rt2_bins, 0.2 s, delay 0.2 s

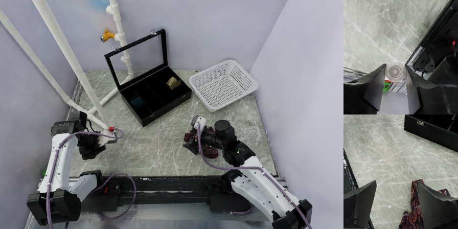R 179 -111 184, 41 81 -41, 89 -45 0, 72. L 129 320 135, 6 -19 -98, -91 -40 2, 34. Camera -156 -20 969, 50 -2 -86, -1 -100 2

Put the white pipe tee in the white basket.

0 128 139 127 140 117 146 48 131 108 134 109 122 116 255
